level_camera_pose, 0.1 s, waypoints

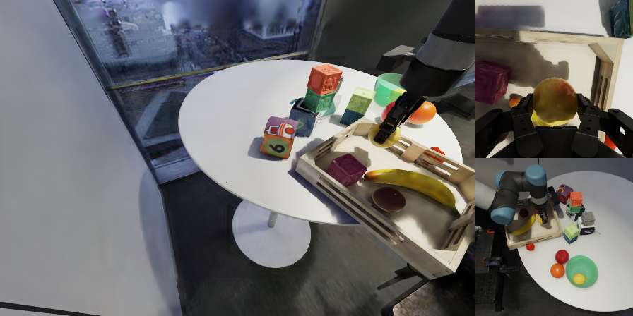R 349 282 347, -1 100 1, 76 0 64, 52. Camera 378, 0 73 68, 100 1 0
R587570337499600501576500564052

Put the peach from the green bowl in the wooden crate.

R585573332500600500577500564013
